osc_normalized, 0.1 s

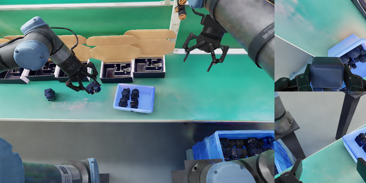R 388 -268 263, -59 40 -70, 56 83 -1, 87. L 387 158 158, -27 -38 -89, 64 -76 13, 51. Camera 39 -61 772, 45 3 -89, -4 -100 -6

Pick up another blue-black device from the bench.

[0.000, 0.000, 0.000, 0.000, 0.000, 0.000, -1.00, -0.002, -0.108, 0.069, -0.053, 0.061, 0.082, 0.76]
